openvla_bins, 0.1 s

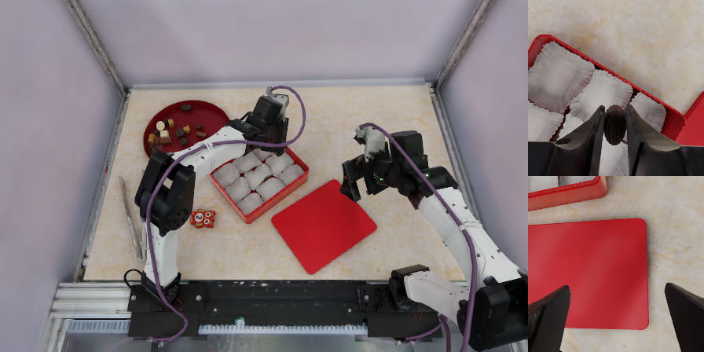R 241 14 890, -44 -12 89, 84 -41 36, 88. L 50 -93 1028, 42 -13 90, 90 19 -39, 20. Camera 959, -3 -49 -87

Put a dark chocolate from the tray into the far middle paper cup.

128 128 128 128 128 128 254 128 131 135 130 128 127 42
